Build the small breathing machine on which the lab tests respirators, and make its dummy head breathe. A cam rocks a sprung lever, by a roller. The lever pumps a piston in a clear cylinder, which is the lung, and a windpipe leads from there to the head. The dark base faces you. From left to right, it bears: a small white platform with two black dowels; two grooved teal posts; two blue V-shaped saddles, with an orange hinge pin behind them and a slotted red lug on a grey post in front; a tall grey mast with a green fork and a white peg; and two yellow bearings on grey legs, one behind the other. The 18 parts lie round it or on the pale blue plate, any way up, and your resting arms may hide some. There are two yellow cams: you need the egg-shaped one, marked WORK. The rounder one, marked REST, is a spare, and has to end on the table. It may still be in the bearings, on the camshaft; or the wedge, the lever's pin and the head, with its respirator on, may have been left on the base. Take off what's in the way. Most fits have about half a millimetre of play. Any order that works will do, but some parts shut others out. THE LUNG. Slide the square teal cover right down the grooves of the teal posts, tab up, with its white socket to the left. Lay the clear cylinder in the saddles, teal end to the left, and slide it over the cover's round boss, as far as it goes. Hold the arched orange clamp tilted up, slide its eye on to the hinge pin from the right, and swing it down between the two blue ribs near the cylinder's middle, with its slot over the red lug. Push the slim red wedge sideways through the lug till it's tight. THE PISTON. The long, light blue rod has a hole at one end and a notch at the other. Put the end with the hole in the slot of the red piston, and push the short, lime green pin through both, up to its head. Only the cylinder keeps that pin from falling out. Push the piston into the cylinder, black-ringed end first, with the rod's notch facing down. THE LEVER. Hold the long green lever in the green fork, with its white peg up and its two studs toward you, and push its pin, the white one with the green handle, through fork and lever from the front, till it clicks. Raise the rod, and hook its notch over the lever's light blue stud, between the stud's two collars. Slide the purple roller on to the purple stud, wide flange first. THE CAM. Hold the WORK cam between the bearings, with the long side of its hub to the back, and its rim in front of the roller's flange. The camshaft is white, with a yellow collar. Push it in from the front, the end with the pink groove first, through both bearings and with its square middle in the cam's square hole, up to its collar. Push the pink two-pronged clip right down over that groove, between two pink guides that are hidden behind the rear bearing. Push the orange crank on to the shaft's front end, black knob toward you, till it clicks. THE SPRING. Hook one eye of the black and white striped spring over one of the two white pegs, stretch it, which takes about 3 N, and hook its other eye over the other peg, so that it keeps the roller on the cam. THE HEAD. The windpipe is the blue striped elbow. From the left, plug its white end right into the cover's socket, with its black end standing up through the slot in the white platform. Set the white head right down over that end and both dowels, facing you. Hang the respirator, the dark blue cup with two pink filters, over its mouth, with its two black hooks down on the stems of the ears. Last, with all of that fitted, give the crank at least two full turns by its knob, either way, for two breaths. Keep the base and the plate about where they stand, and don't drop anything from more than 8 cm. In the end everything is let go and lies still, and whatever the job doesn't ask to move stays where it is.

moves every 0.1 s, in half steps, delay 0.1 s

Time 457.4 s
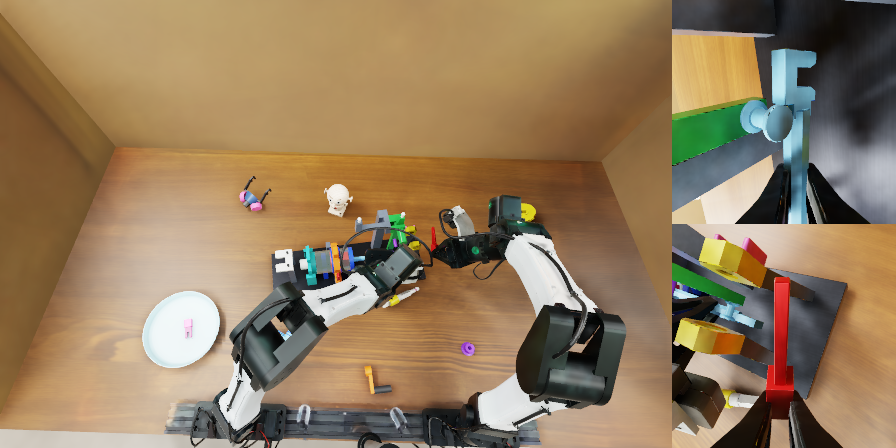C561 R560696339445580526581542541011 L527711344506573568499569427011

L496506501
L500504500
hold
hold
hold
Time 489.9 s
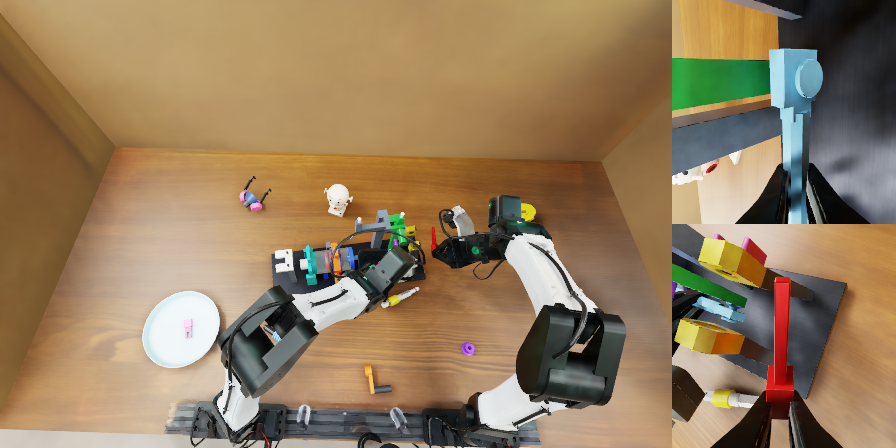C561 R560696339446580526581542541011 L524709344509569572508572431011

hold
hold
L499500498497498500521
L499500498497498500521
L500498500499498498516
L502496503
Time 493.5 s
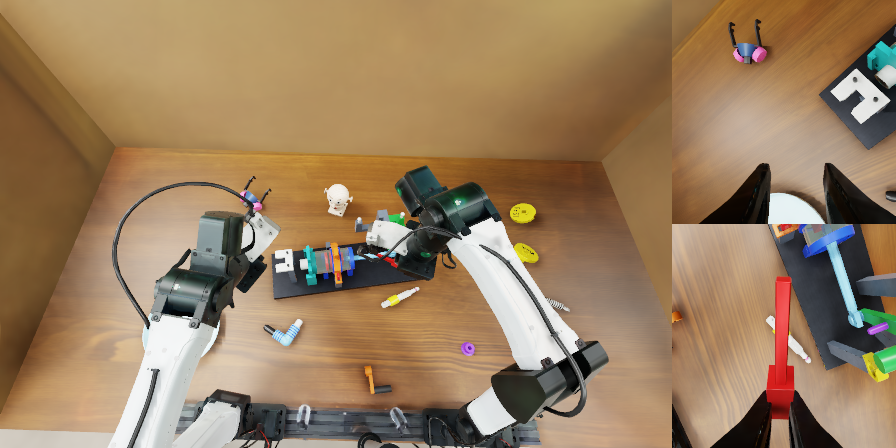C561 R532667319486599506525498597011 L451659324497579561581538455031

R472538535510472477490 L462448481507482477500
R464546544513470474490 L457448475506480475500
R470538536510474477490 L469454484508484481500
R473548534507476477490 L476452486511486481500
R474552541509476475490 L474456480509484480500
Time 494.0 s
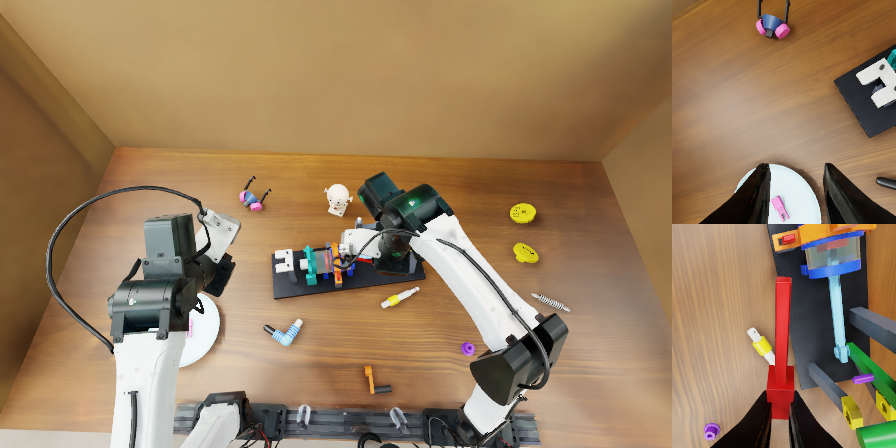C561 R524675324496600507507493600011 L441653320497579561591528469031

R470554539510476477490 L469456481509484480500
R480570529504478473490 L474456480512484480500
R489578522500482472490 L477456477511484481500
R498590514498484468490 L477458475511484481500
R503598510495484468490 L474474477508484481500
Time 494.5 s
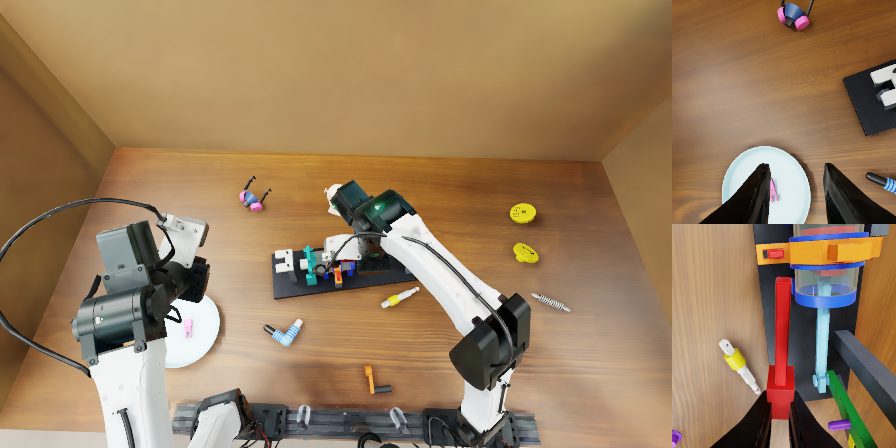C561 R518684329504599511494489599011 L432650314495579561597518485031

R507590509496486470490 L477490480505484481500
R510570510499490476490 L486498486503490485500
R513560507498492478490 L496496485504492486500
R517554505497494480490 L499496483504494489500
R518552504497496480490 L501496482505494491500
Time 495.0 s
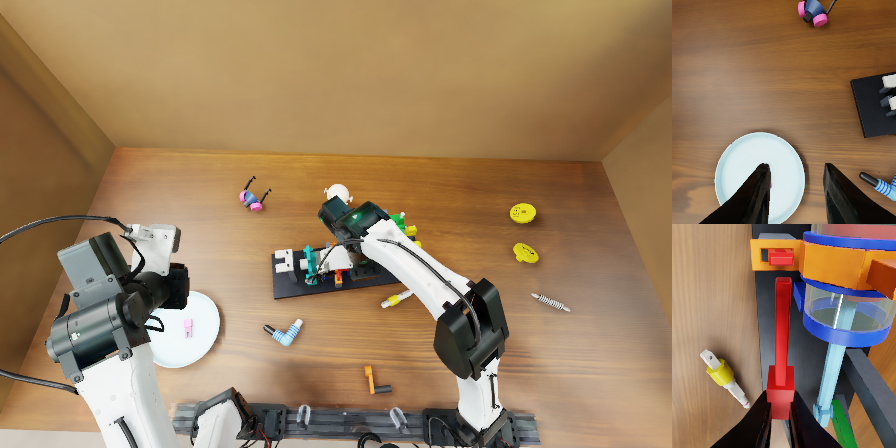C561 R518697330515598510486492599011 L426648309494578562600508499031

R517548502496496482490 L503500485504496492500
R517542502498498484490 L507504489502500493500
R520538502497500487490 L509506495501504494500
R521536504497502487490 L510506500499504496500
R522536503496504488490 L508504501
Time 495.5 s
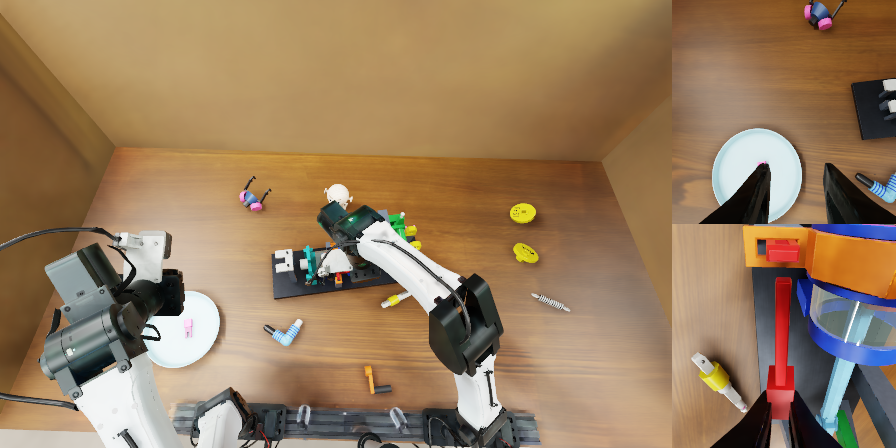C561 R519701331519598510486493599011 L425648307494577563600506503031

R527536504496506488490 L508504501
R524532504497504490490 L508504501
R521528504497504490490 L507504502
R521526504497504490490 L506504501
R521524504497504490490 L503504500
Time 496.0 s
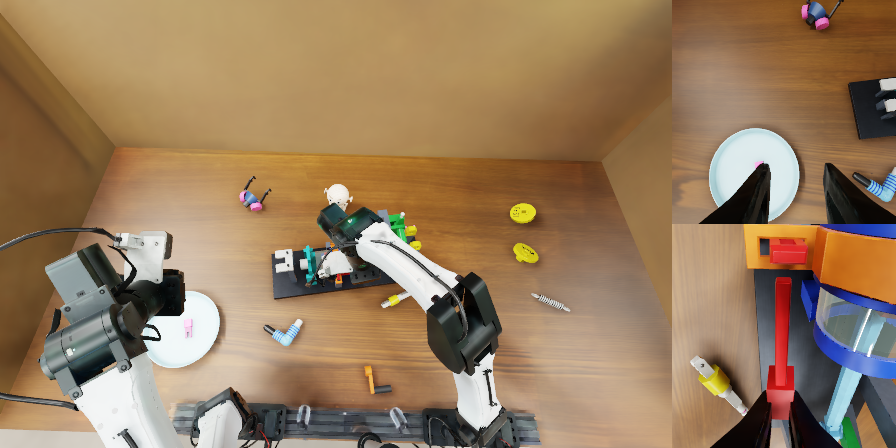C561 R519703331520598509486494599011 L426648307495577563600504502031

R521524504497504490490
R521522504498504491490
R518518504498504491490
R512510503499504496490
R505504503
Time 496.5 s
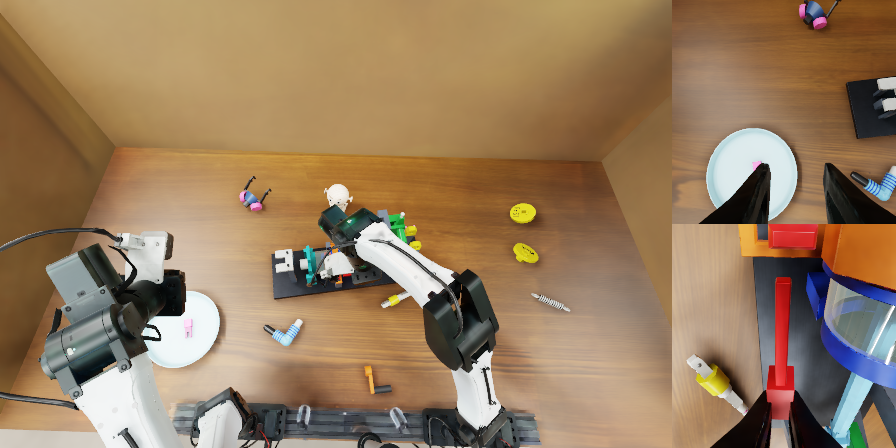C561 R521706331524597508487495599011 L426648307496577563600504502031

hold
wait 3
R486494498500498503490
R476488496501496504490
R468482498502494506490
R466480502503494508490
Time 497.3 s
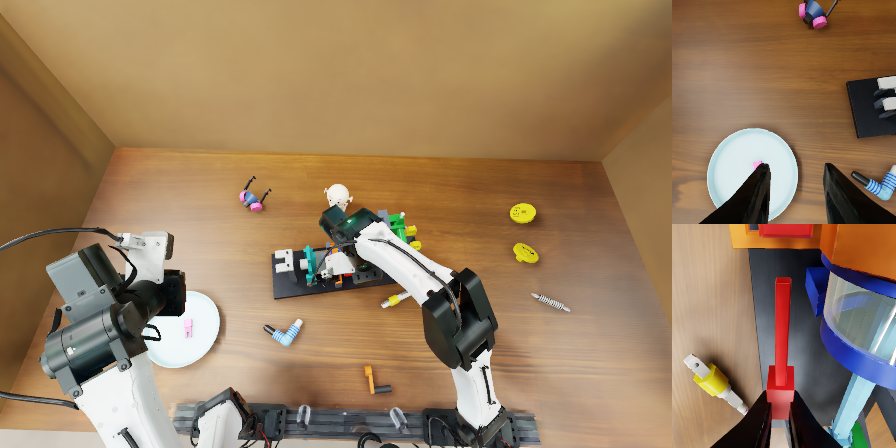C561 R521706331524597508488495599011 L426648307496578563600504501031

R464482500502494509490
R466486496501494507490
R474492493498496504490
R481498492
R487500493497498502490
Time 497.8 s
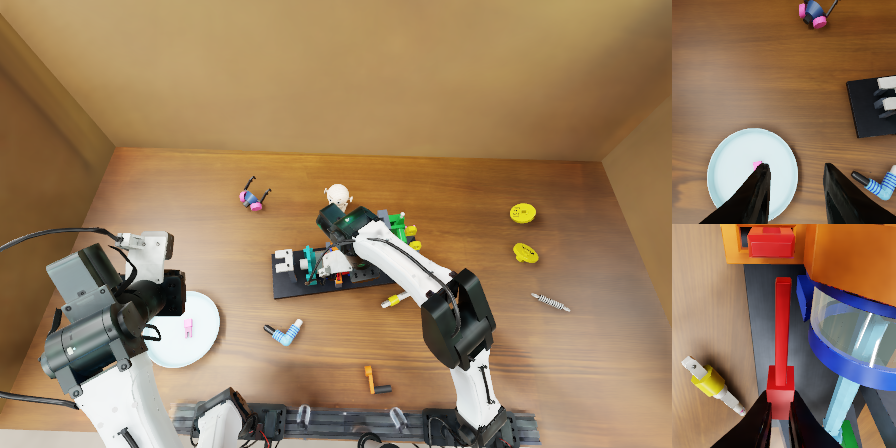C561 R520705332524597509487494599011 L426648307496578563600504501031

R490502490
R491504492496498501490
R491504492
R491502492
R488498492
R488496492
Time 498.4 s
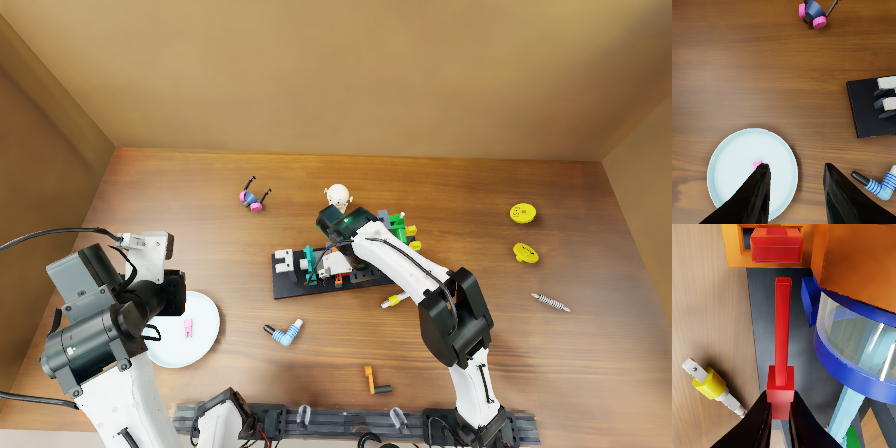C561 R520706332525597507487496599011 L426648307496578563600504501031

R489496493
R488496494
R489496496
R489496496
R492496499
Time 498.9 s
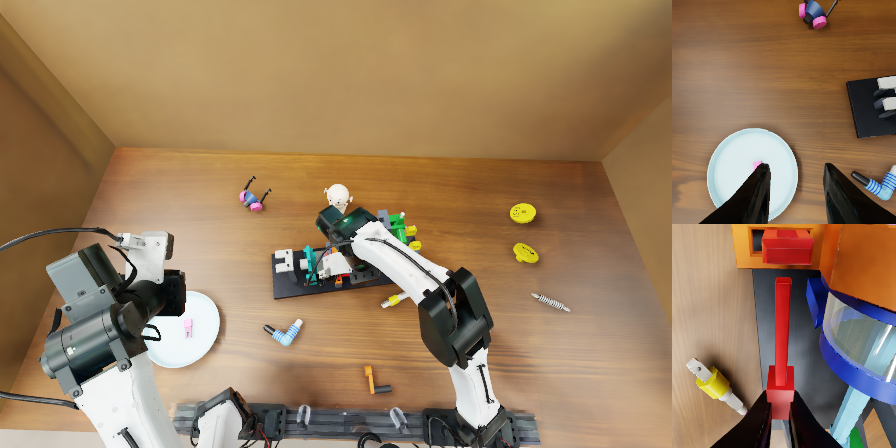C561 R520706331524597506487497599011 L426648307496578563600504501031

R493496501
R497496502
R498496501
hold
hold
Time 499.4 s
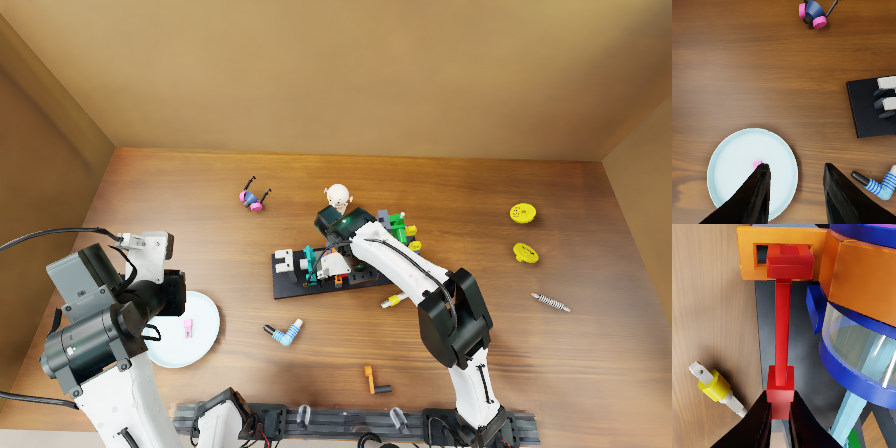C561 R519706331523597507486497599011 L426648307496578563600504501031

R500498503
R498496504
hold
hold
R502504499
R502504499
R502504499
R502504499
R502504499
R502504499
R502504499
R502504499
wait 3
R499502498
hold
R496502498
R496500498
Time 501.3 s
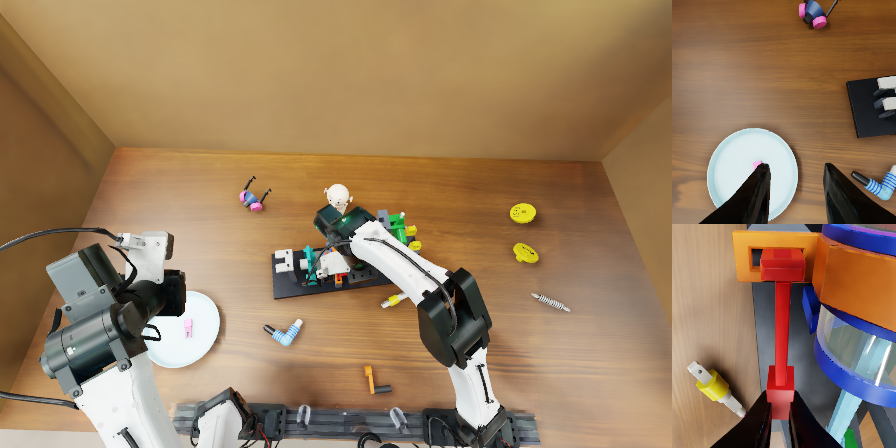C561 R518706331523597507486496599011 L426648307496578563600504501031

R494500499
R492498499
R492498499
R493496501
R493494501
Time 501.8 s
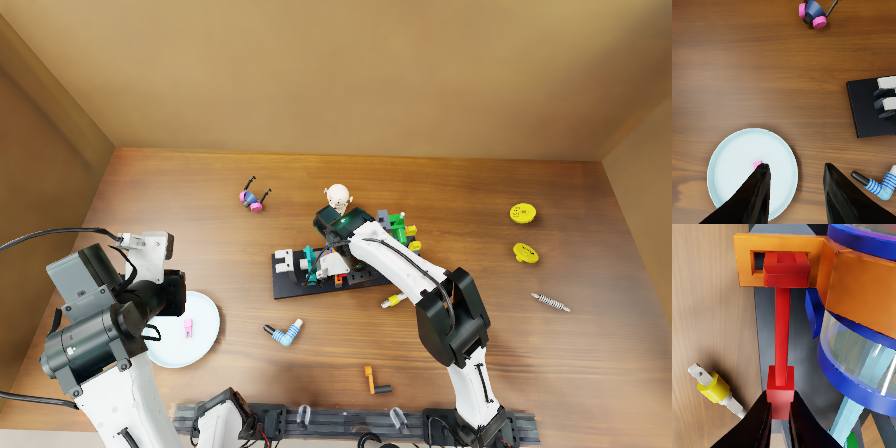C561 R518707331524597506486497599011 L426648307496578563600504501031

R493494501
R493494501
R493496501
R494496499
R497496500
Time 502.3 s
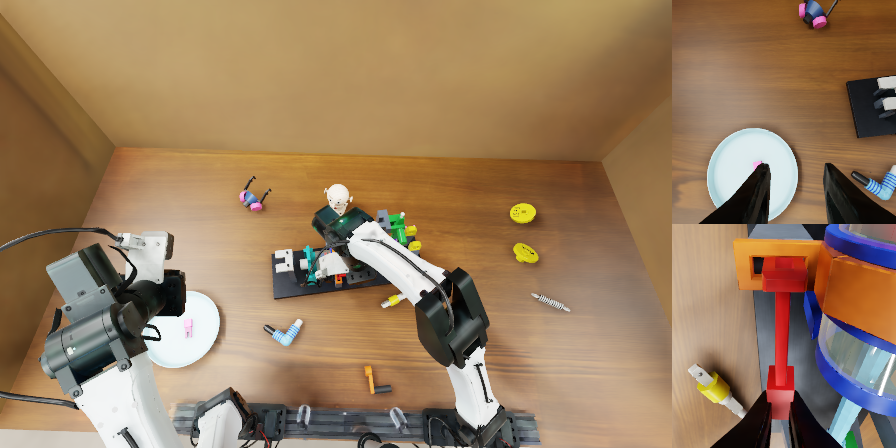C561 R518706331524597507486496599011 L426648307496578563600504501031

R497496500
R497498500
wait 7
R496498501
R494498499
R492496499
R489496499
R487496500
R486496498
R486496498
R487496500
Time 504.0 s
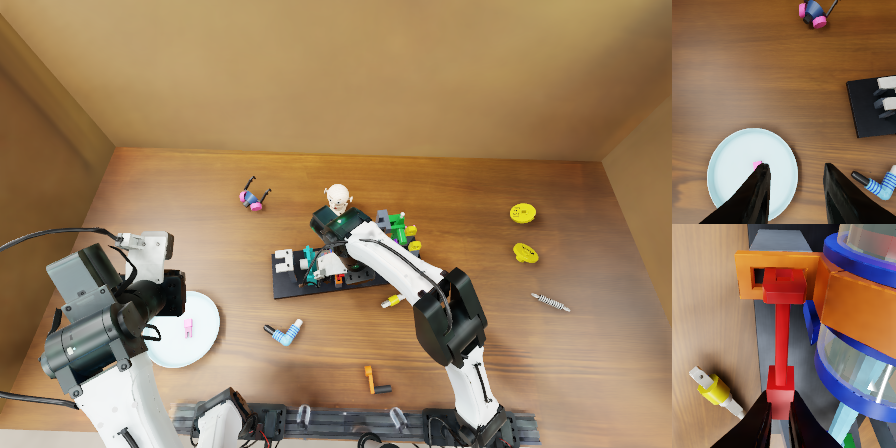C561 R517706331524597507486497599011 L426648307496578563600504501031

R489496499
R490496500
R492494499
R493496501
R493494501
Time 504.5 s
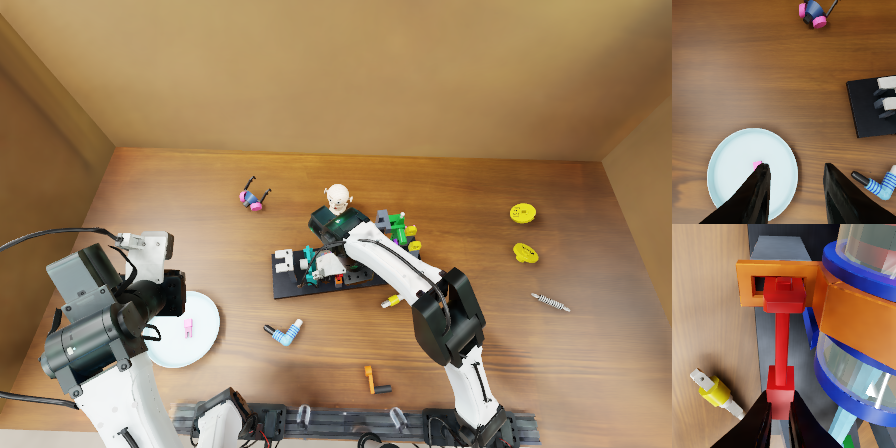C561 R516706331524597507486497599011 L426648307496578563600504501031

R493496501
R493496501
R494496499
R496496501
R496496501
R496496501
R496496501
R496496501
R497496500
R497496500
R497496500
R497496500
R497496500
R494496499
R492496499
R487496500
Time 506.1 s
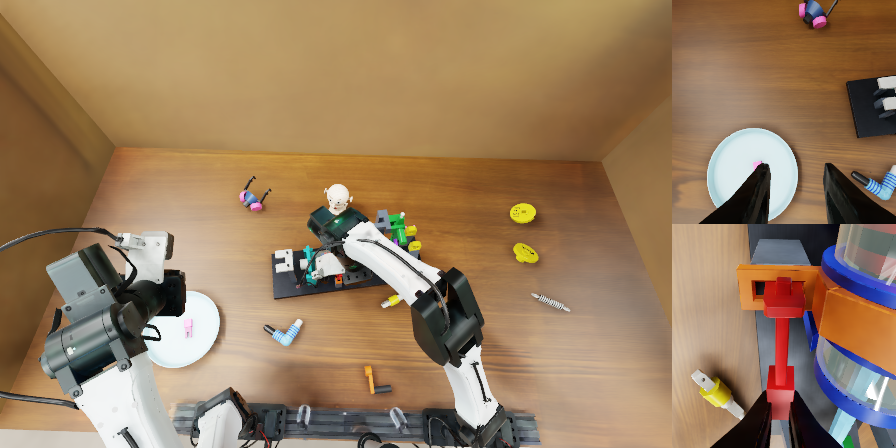C561 R516706330525597506486497599011 L426648307496578563600504501031

R483498498
R480498498
R480498498
R480496498
R483496498
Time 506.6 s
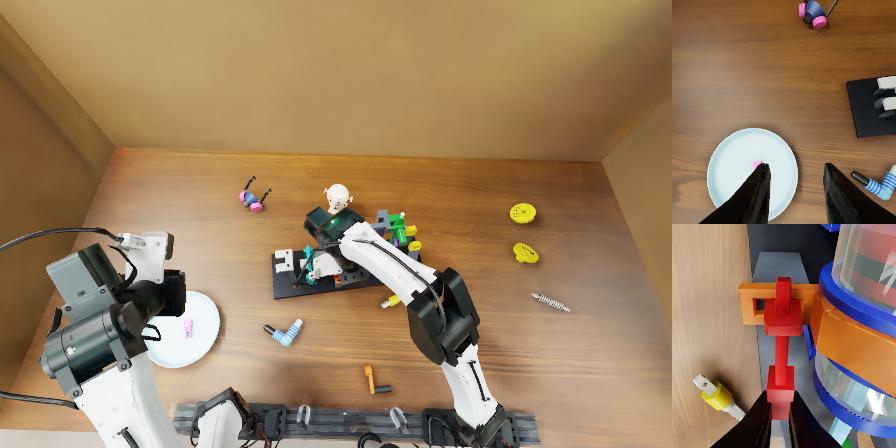C561 R514707330525597506486497599011 L426648307496578563600504501031

R482496499
R482496499
R484496500
R489496499
R492494499
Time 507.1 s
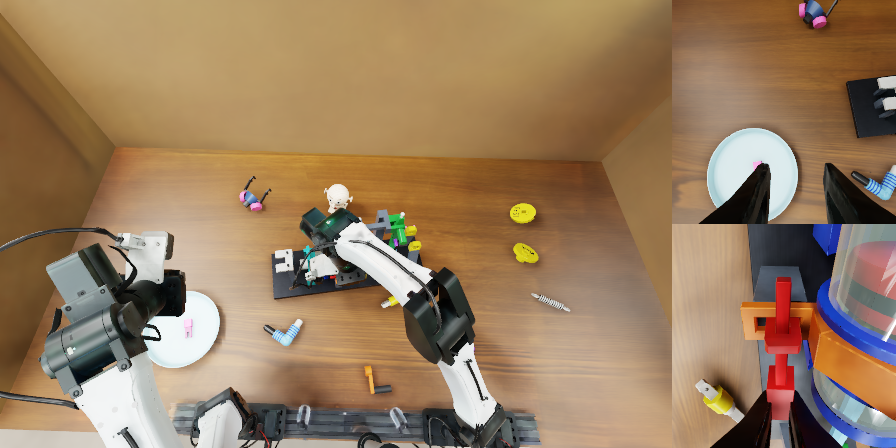C561 R512707330525597506486497599011 L426648307496578563600504501031

R492494499
R492494499
R492496499
R493496498
R493496498
R493496498
R493496498
R494496499
R494496499
R494496499
R494496499
R494496499
R494496499
R494496499
R497496502502500503490
R499496506502500506490
R498498504
R500498503
R500498503499500506490
R501498504499500506490
R501498504499500508490
R502498503499498508490
R486498496497496512490
R475496491497496515490
